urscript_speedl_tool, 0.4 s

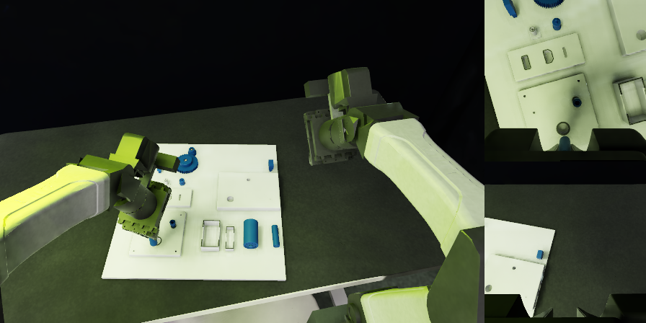R 165 545 471, -13 76 63, 98 1 20, 30. L -187 640 345, 10 94 32, 96 -1 -28, 14. Camera 703, 0 76 65, 100 0 0

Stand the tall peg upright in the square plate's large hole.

speedl(in_tool([0.000, 0.000, 0.000, 0.00, 0.00, 0.00]), a=5) # right
rq_move(152) # right
speedl(in_tool([0.000, 0.001, 0.000, 0.00, 0.00, 0.00]), a=5) # left
rq_move(255) # left
